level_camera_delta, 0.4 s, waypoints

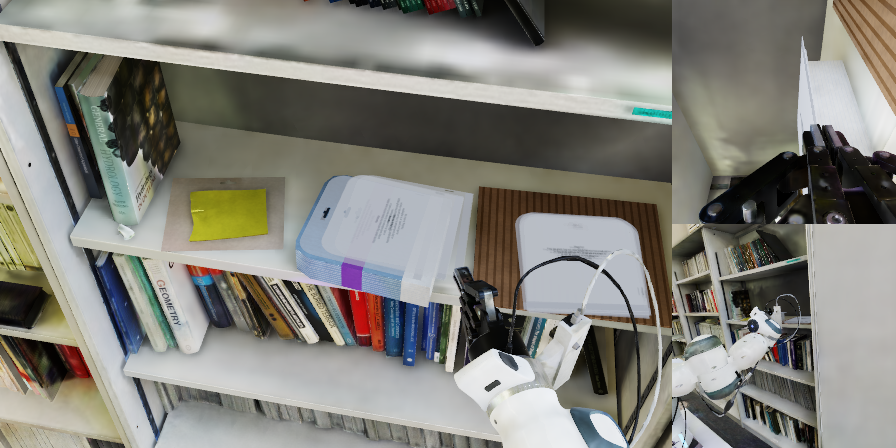R 169 860 692, -24 0 97, 0 100 0, 2. Camera 1354, -1 73 68, 100 1 0

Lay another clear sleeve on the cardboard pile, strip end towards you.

R510470480505516507498
